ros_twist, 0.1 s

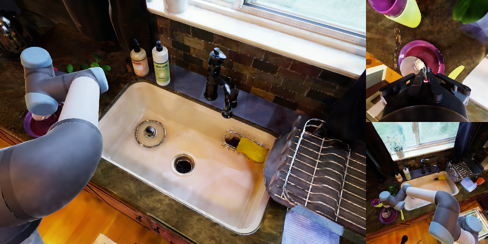R 687 -367 65, 26 12 -96, -87 -41 -29, 6. Camera -18 -148 805, 27 -47 -84, -88 -48 -1

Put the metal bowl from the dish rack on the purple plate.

twist: {linear: {x: 0.000, y: 0.000, z: 0.000}, angular: {x: 0.00, y: 0.00, z: 0.00}}
gripper: {position: 0.000}
